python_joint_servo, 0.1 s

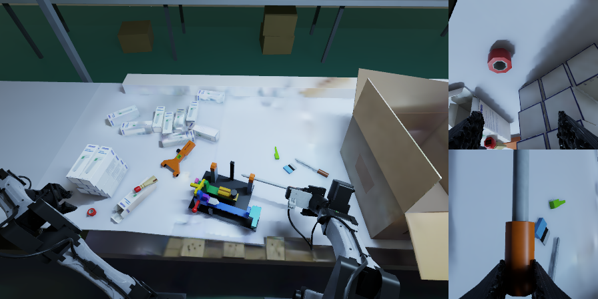R joints -19 79 39 -6 -32 -92, 360 -259 118, 73 31 -61, 67 -21 71, 20. L joints 58 134 124 -83 26 -68, 294 571 104, 34 -27 -90, 78 61 12, 57. Camera -53 -8 872, 62 3 -78, 4 -100 -1
right.servo_j([-0.329, 1.384, 0.687, -0.098, -0.562, -1.602])
right.gripper.move(0.020)
left.servo_j([1.017, 2.340, 2.165, -1.440, 0.451, -1.183])
left.gripper.move(0.057)

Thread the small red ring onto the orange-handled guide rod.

right.gripper.move(0.000)
left.servo_j([1.019, 2.376, 2.126, -1.453, 0.421, -1.211])
left.gripper.move(0.058)
